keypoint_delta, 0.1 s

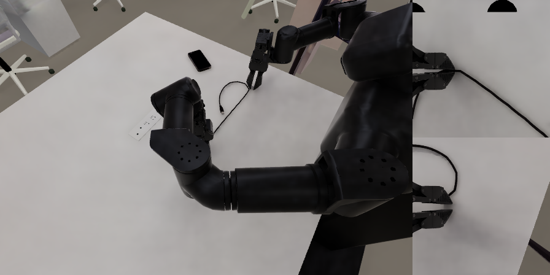R 229 803 782, -1 100 0, 96 1 -27, 13. L -15 796 403, 1 99 -15, 100 0 4, 5. Camera 821, 0 86 52, 100 0 0

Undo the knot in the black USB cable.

R508504502508500501498499499 L489501474489500491498500498
